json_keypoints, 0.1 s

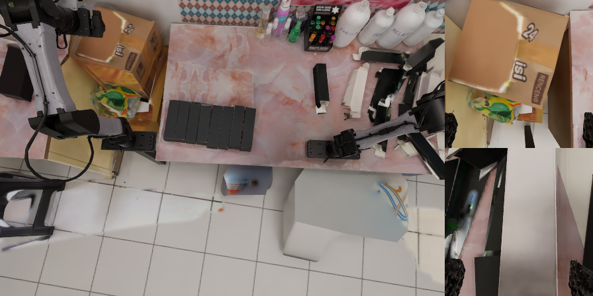R 193 -754 91, 57 0 -82, -23 -96 -16, 78. L 273 444 329, 50 2 -87, -1 -100 -2, 94. Camera -204 20 987, 19 1 -98, 5 -100 0
{"right": {"points": [123.8, -753.8, 189.3, 204.2, -707.0, 99.1, 181.3, -800.6, 83.0]}, "left": {"points": [213.9, 441.8, 433.4, 273.1, 387.0, 327.9, 273.7, 501.0, 330.6]}}

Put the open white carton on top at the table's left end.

{"right": {"points": [122.3, -752.1, 161.5, 203.4, -707.3, 71.0, 180.1, -801.1, 56.5]}, "left": {"points": [213.9, 441.8, 433.5, 273.1, 387.0, 327.9, 273.7, 501.0, 330.6]}}
